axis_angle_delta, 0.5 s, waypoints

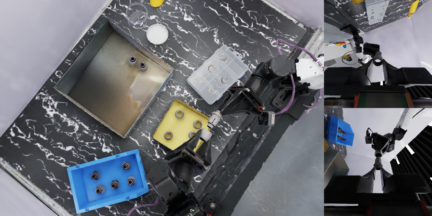R 190 -10 282, 1 100 8, -43 -7 90, 18. L 198 87 295, 17 -79 -60, 95 -4 31, 31. Camera 274 166 1027, 8 -11 -99, -80 -59 0

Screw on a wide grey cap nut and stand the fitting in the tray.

right position: 0.1 0.2 0.6; rotation: 0.22 -0.93 0.28 1.6; gripper: 0.0
left position: 0.0 0.0 0.1; rotation: -0.50 0.06 -0.86 0.7; gripper: 0.0
